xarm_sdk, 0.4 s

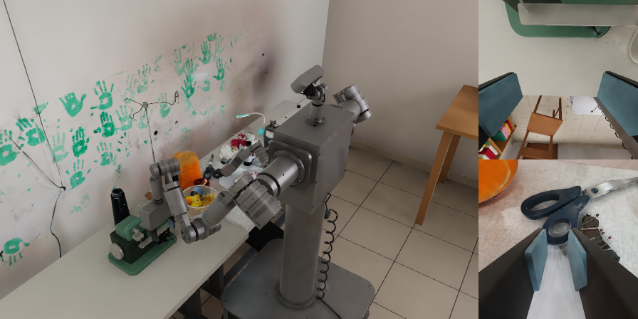R 557 -159 35, 65 14 -75, 21 -98 0, 21. L 384 424 172, -3 2 -100, 3 -100 -2, 82. Camera -546 1206 1314, 49 -67 -56, -81 -59 0
right.set_servo_cartesian([556.7, -159.0, 34.9, -179.8, -41.3, 11.7])
right.set_gripper_position(219)
left.set_servo_cartesian([384.3, 423.5, 172.5, -179.0, 1.5, 1.6])
left.set_gripper_position(850)

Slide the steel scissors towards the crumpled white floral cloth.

right.set_servo_cartesian([577.2, -156.6, 27.2, -180.2, -41.2, 11.4])
right.set_gripper_position(209)
left.set_servo_cartesian([385.3, 421.5, 173.2, -179.0, 1.4, 1.6])
